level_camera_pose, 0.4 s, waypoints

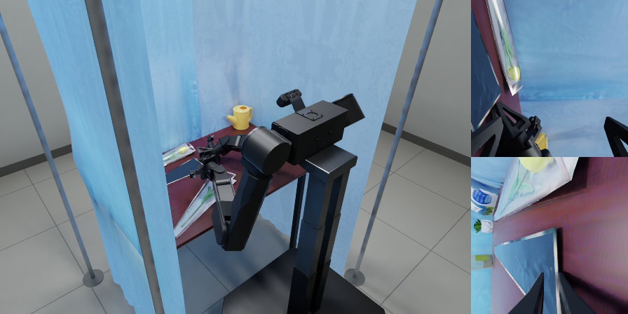R -180 1028 1477, -85 51 -16, 42 82 38, 14. L -166 915 1333, -59 -2 81, 1 -100 -2, 99. Camera 1045, 0 56 83, 100 0 0
R455757619415551484542582538014 L458729583441498581501400498099

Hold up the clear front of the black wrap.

R455756621415551485542582538000
